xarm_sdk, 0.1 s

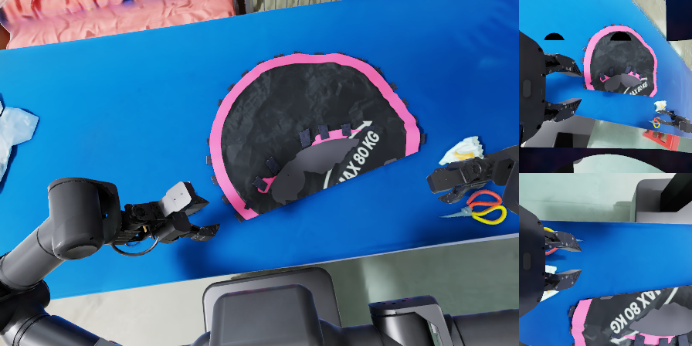R 329 -578 101, 0 -3 -100, 100 8 0, 49. L 314 111 258, 18 -45 -88, -94 -35 -1, 59. Camera 151 -26 1076, 30 -1 -95, -13 -99 -3
right.set_servo_cartesian([329.4, -578.5, 101.0, -180.0, 1.5, 94.4])
right.set_gripper_position(389)
left.set_servo_cartesian([313.8, 111.0, 258.4, -179.5, -28.8, -69.8])
left.set_gripper_position(468)

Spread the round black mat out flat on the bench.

right.set_servo_cartesian([369.8, -526.7, 101.3, -180.5, -0.7, 95.9])
right.set_gripper_position(392)
left.set_servo_cartesian([314.0, 111.0, 258.5, -179.5, -28.8, -69.7])
left.set_gripper_position(473)
